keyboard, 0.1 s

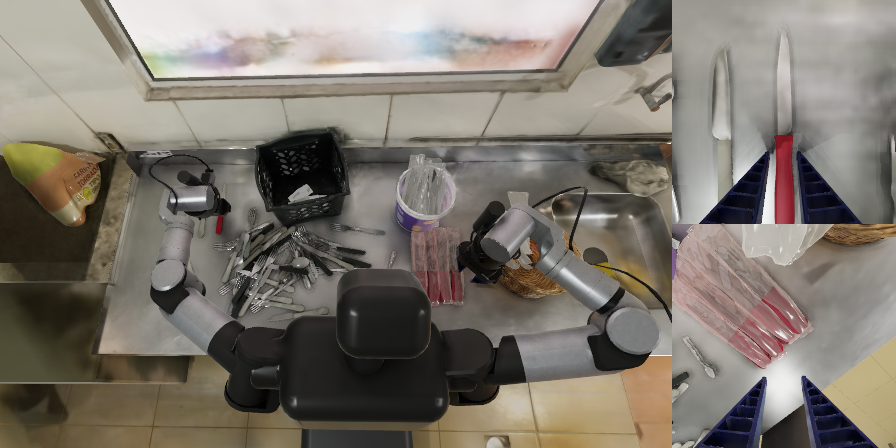R 339 1037 285, -1 100 0, 70 0 -71, 35. L -422 1204 560, 0 94 34, 100 0 0, 28. Camera 1219, -2 92 39, 100 2 0

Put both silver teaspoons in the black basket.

L> d1 r11 s4
